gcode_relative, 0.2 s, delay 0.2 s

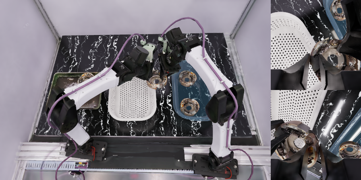R 347 -35 195, 15 41 -90, 46 -84 -30, 23. L 346 34 202, 63 -41 -66, -40 -90 18, 21. Camera -161 -2 973, 47 10 -88, 13 -99 -4

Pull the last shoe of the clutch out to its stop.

T1 G91 G1 X-0.3 Y0.3 Z0.1 A0.1 B0.0 C0.1 S0.0
T2 G91 G1 X0.0 Y0.0 Z0.0 A0.0 B0.0 C0.0 S0.0
